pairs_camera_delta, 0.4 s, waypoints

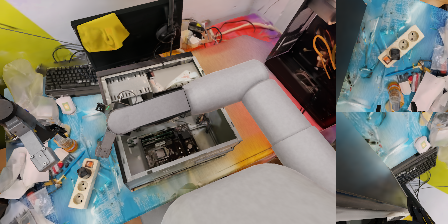R -225 -16 708, -43 -15 89, -85 -28 -45, 32. L -374 100 626, 0 46 89, -73 60 -32, 59. Camera 832, 0 -45 -89

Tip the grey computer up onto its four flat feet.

R: position x=+5 y=-36 z=-34 rotation rx=+1.8 ry=-2.4 rz=+2.2 grip=-32 | L: position x=+1 y=+1 z=+0 rotation rx=-0.1 ry=+0.1 rz=-0.1 grip=+1
